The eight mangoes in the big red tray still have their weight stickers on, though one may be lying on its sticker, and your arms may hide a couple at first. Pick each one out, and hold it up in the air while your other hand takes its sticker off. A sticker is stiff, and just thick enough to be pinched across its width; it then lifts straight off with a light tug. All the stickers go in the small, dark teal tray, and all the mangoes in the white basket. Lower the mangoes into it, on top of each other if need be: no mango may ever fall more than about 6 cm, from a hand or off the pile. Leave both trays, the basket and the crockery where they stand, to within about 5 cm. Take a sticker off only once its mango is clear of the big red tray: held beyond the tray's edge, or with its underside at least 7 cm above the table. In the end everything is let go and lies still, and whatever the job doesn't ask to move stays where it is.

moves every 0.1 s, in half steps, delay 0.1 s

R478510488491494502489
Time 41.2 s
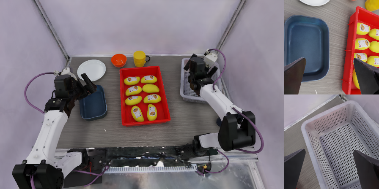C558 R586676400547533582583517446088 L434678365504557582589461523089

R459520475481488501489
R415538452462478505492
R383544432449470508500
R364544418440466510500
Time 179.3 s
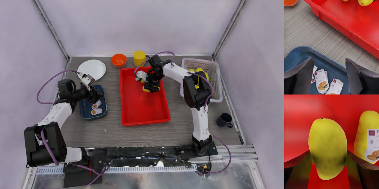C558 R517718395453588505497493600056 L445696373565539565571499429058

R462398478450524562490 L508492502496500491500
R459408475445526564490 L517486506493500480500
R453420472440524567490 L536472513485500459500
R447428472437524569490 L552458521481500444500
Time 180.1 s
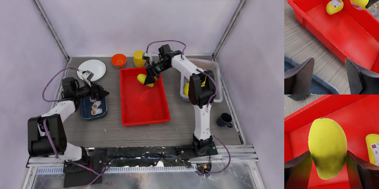C558 R507698392413549491517547587056 L456693376577524559563458435058

R452408492446522575490 L564418533478498422500
R452378500458524578490 L564416531479496420500
R455356505466524580490 L566410531481496421500
R456348503465526584490 L566406533483494421500
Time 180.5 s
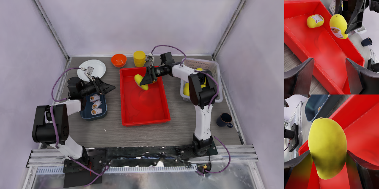C558 R501696391403525494515573566056 L467688379582505556542428445058

R462356497461526581490 L566410539487490429500
R464362487459524580490 L567412544491488436500
R469374482463520575490 L553420542501486455500
R474390479469518566490 L535422542510484469500
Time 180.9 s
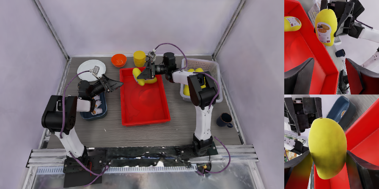C558 R497686393400505503506583556056 L480685381583492556519411458058

R481414479476514556490 L509430537515484481500
R490436483483510543490 L494442533516484487500
R499450489495508530490 L488452530515486491500
R504460499503508519490 L489456526516486494500
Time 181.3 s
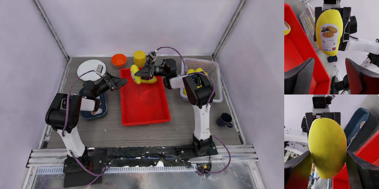C558 R494679391401488506492590544056 L483681383581487557515410459058

R506474501507508512490 L489458526516488494500
R504484501506506510490 L490458524516488496500
R503490503506506508490 L491462520514490495500
R503492503507506506490 L493476513509494496500
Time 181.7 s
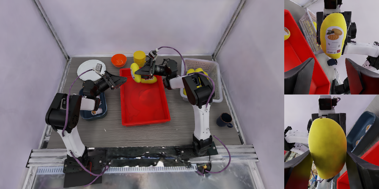C558 R494676391401485507489589544056 L483678385579484559515412456058

R503498503505506503490 L495486505504496499500
L498494501
hold
hold
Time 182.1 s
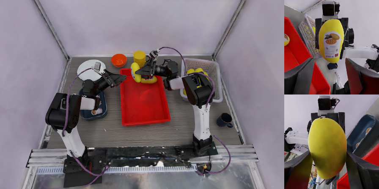C558 R495676391402482509488588545056 L482676386577481561515413454058

hold
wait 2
L513488516498498510500
L525476531495498519500
L539470541494496523500
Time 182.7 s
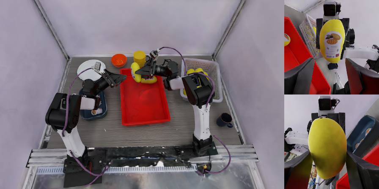C558 R495676391402482509488588546056 L482675388577484562518412455058

L546472540494496523500
L547500526491496518500
L541528518488496514500
L524534510489496510500
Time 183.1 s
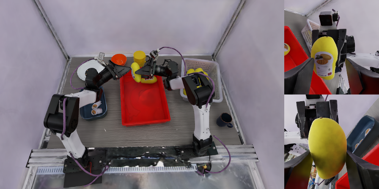C558 R495676391402482509488588547056 L489669393577489562525415454058

L515528508492498506500
L509520506495500503500
L507516506
L507516504
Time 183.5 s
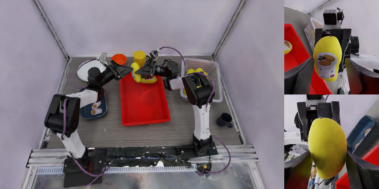C558 R495676391402482509489588547056 L490670394577492563527414456058

L507518504
L506518501
L506516500
L504508499
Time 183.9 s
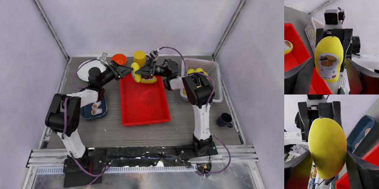C558 R495676391402483509489588546056 L490672395577493563527414457058

L502504499
hold
hold
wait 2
L500500500500500500460
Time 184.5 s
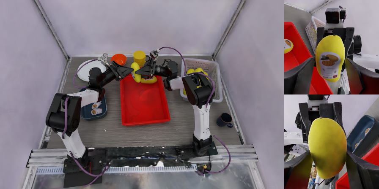C558 R495676391402483509489588546056 L491672394577493563527414457058

L500500500500500500460
L500500500500500500460
R495496495 L503500497500500500460
R495498495 L503500497500500500460
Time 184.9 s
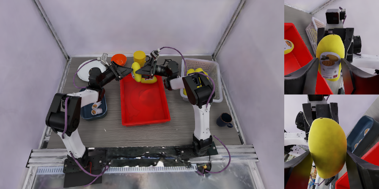C558 R495676392402483510489588546056 L490672395577493564528414457041

R495496495 L503502497500500502460
R497496497
R499496498
R499496498
R499496498
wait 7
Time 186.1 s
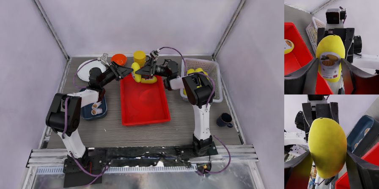C558 R495676391402483510489588546056 L491672395577493564528414457041

hold
hold
hold
hold
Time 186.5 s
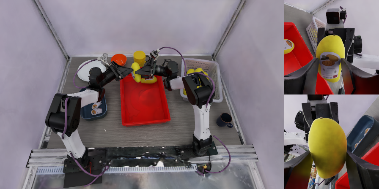C558 R495676391402483510489588546056 L490672395577494564528414457041

L491498496
L482498491
L466494487
L452492484
R505496505 L437490480
R510496511 L421488478500502500490
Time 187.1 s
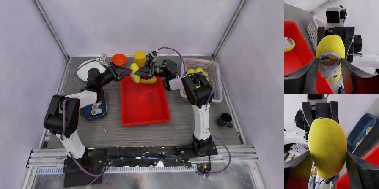C558 R493676389402483507488588546056 L487673392577495564529414458041

R534502513500508492490 L400506479499504520490
R556506514498512483490 L388520478496506540490
R606516520493520463490 L384544479495510563490
R643534521488526448490 L385562482489512576490
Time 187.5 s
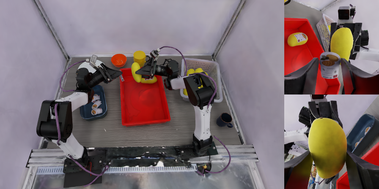C558 R497674391402486510492588547056 L473675391576505565540417460041

R666554521482530434490 L388574484487514583490
R672578514475530428490 L387590480484514587490
R674604506464530421490 L385604473480512588490
R688608508461532416490 L378614476479508592490
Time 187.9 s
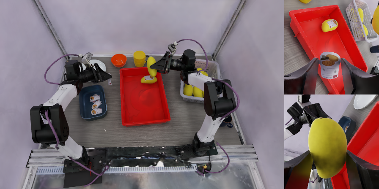C558 R520673397405510528522586545056 L455684390568539562570442459041

R711596504462534412490 L379626480478506587490
R733582499466536407490 L380634484479502585490
R742574488466536405490 L389630489481500576490
R739576477464534404490 L400620498487500569490
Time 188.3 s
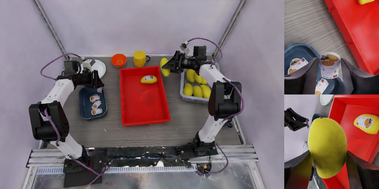C558 R545679404420541544556577530056 L441701386548569554587471459041

R726580470461532410490 L415616503490498557490
R700590468457528417490 L425622504492498549490
R682598473455526425490 L443606504493496537490
R678598481456526429490 L455578514500494527490
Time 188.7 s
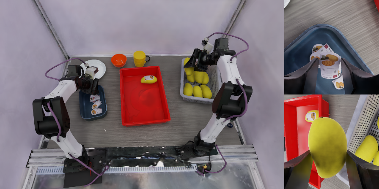C558 R575682405451569553585552511055 L432715384532581549590490458041

R677598485460528430490 L470540521504494516490
R679594487464530431490 L479516526508494508490
R647610481468528438490 L486510523505494503490
R615626477472524446490 L489512518504492499490
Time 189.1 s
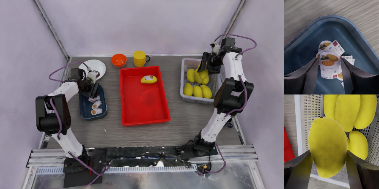C558 R599691405485586548597522492055 L428721384524584548590499457041

R573630481478514464490 L492512516502492499490
R545628486483508477490 L492512516503492497490
R529598499491502487490 L493512513501492496490
R519582507496500493490 L496508507501494496490
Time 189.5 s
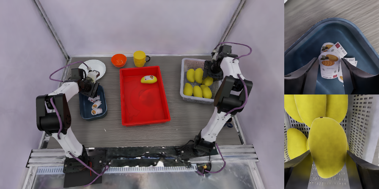C558 R609706401504591541598503482055 L428723385523584549591500458041

R514566503495498497490 L499502504
R508556500492498498490
R507550496490498500490
R506550491487498501490
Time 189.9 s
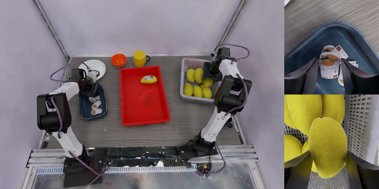C558 R610708403506590544598502482055 L428723386523583551591500459041

R503550488487498501490 L499500496
R503550488487498501490
R503544488487498501490
R502528490491498502490
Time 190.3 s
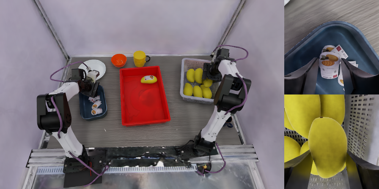C558 R611712403506591541598502483055 L428723386523583551592499460041

R501510494
R503498497
R501496496
R499496498
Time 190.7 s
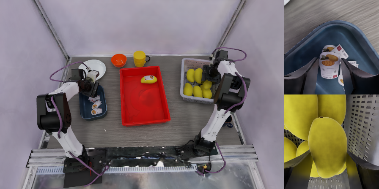C558 R611715402505592539599501483055 L428723386523583551592499460041

R499496498
R498494500
R498494500
R498494500
R498494500
R498494500
R500494498
R500494498
R500494500
R500494500
R498494500
R498494500
R500494500
R500494500500500498514 L500498502500500500518
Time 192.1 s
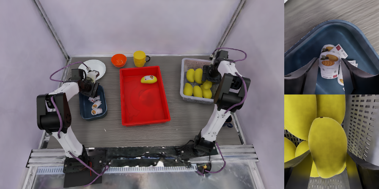C558 R611715402505592539599501483055 L428723386523583550592499460041

R500496500500500498512 L500498502500500500518
R500498500500500500512 L500498502500500500517
hold
hold
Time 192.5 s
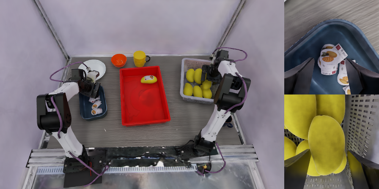C558 R611714402506592539599501483067 L428723386523584550592498460058

L499498504
L499498504
R500476502 L499474504
R500450500 L499452504
R472416505501486496510 L506420500507504498500
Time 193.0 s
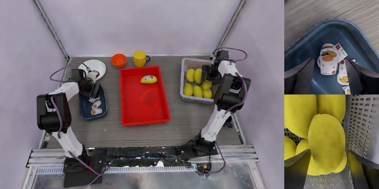C558 R611713401505593537599501483067 L428723385523585548592497460058

R443390513503470495510 L513390499516508494500
R393410514504446491507 L531386483533520484500
R354440515502426490500 L547394470544530474500
R333478510499416487500 L562422458551538468500
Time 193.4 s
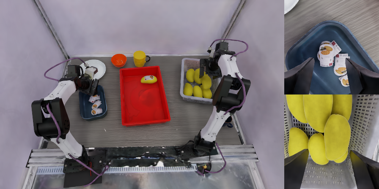C558 R600699404502591542600498502076 L431707383531577556589497455058

R333500510499412487500 L571444456554544464500
R339506515501412488500 L572452467558546465500
R343506518501410488500 L570448476563546464500
R342508522501410488500 L556448489556538473500
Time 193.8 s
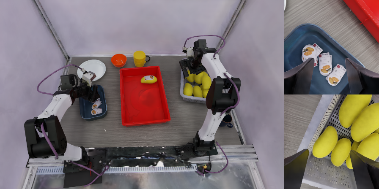C558 R574698405489591539589491544076 L440703373553557563579492440058

R338510528501410488500 L546450499549530479500
R337524525499410487500 L529458509534522488500
R338534519497408487500 L518470511524514494500
R341536516495408486500 L508482508515508498500
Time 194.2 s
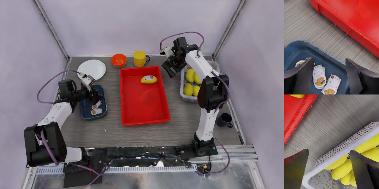C558 R552697408479591536565485574076 L445698372564543564572496431058

R343536516495408486500 L505490505511504499500
R348544513495408486500 L503494503508504500500
R352554506496408484500 L503496503506502500500
R376572500493416486500 L501498502
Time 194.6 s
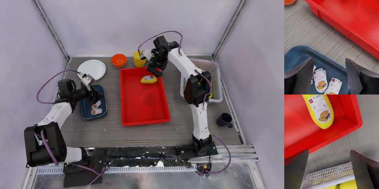C558 R527698413471592528526480594076 L445697373566540564571498429058

R395582498491426485500
R437582495490450489500
R468574494489470493500
R495556488489484495500
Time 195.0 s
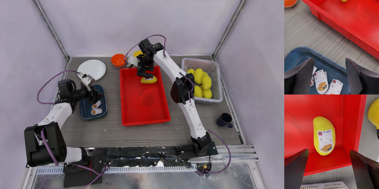C558 R511707414469594518492479597076 L445696373566538565570499429058

R498540493490492498500
R496538493490494500500
R496538493490496500500
R496536493490496500500
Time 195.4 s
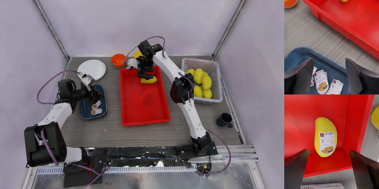C558 R511708414470594517489479597076 L445696373566538565570499429058

R496536493492498500500
R498534493492498500500
R499526496494498500500
R498516500
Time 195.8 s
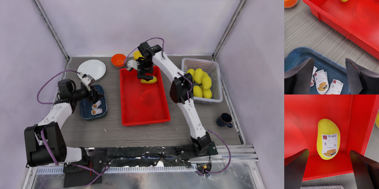C558 R511710413470594514488482598076 L445696373566538565570499429058

R500510502
R500504502
R499498504
R499498504
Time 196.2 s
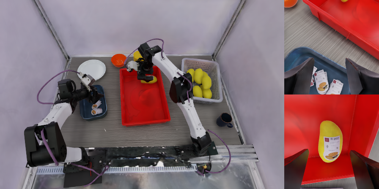C558 R511713412469594512487484598076 L445696373566538565570499429058

R499496504
R499496504
R500496502
R500496502
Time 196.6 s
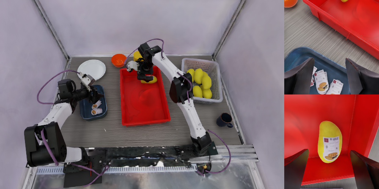C558 R511712413469594512487483598076 L445696373566538565570499429058

R500496502
R500496502
R500496502
R500496502
R500496502
R500496502
R500496502
R500496502
R500518508498504500500
R501540513497506497500
R502556515497506497500
R503564511495506497500
R503558511
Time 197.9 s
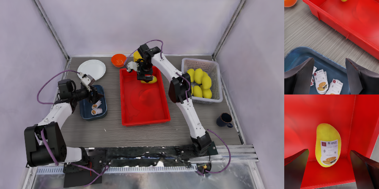C558 R510718415470595512488484598076 L445696373566538565570499429058

R504556509
R503558505
R503558503
R502544500
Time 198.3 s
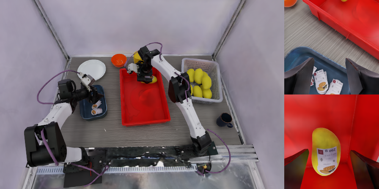C558 R510723416470594512488483598076 L445696373566538565570499429058

R503532497
R505522497
R506518493
R506516493
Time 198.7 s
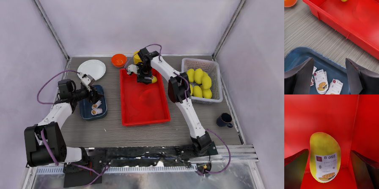C558 R510725417469594513489483598076 L445696373566538565570499429058

R506516491
R506512493
R505506495
hold
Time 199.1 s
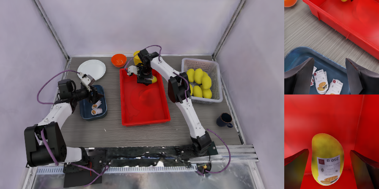C558 R510727416470595511489485598076 L445696373566538565570499429058

hold
hold
R501496502
R501496502
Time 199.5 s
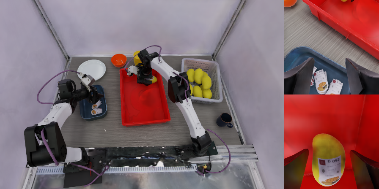C558 R511728416470595511490485598076 L445696373566538565570499429058

R500496502502500500460
R500496502502500500460
R500496500502500500460
R500496500502498500460
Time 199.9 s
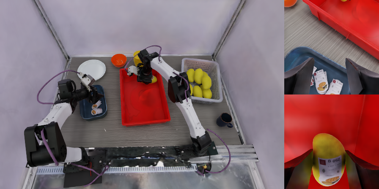C558 R511728416471595511490485598053 L445696373566538565570499429058

R500496500502498500460
R500496500502498500460
R501470496
R500446492
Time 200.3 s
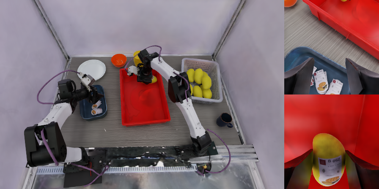C558 R511728416470595512490485598053 L445696373566538565570499429058

R499422481500518502490
R497398470497536505490
R490396465498560510490
R486396464499576514490
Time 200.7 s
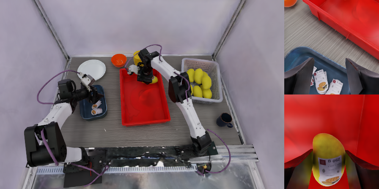C558 R512723414473595512503488599053 L445696373566538565570499429058

R481408460499586514490
R477430459496590516490
R478448466496594516490
R482458467496596516490
